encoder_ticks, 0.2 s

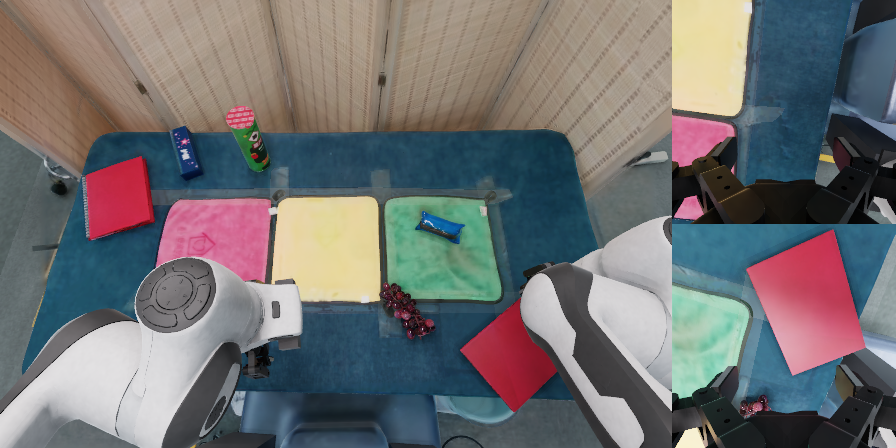R joints -2 -18 -20 -150 -6 129 9, 365 -395 192, -6 5 -100, -95 -32 4, 85. L joints -9 -38 -18 -159 -13 123 18, 307 94 245, 3 -2 -100, -98 -17 -3, 85. Camera 231 -57 881, 40 6 -91, 5 -100 -4
2023,1847,1817,340,1982,3517,2151,85,1944,1619,1844,244,1898,3452,2258,85

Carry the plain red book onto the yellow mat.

2026,1897,1788,366,1994,3538,2072,85,1933,1641,1810,249,1875,3475,2208,85
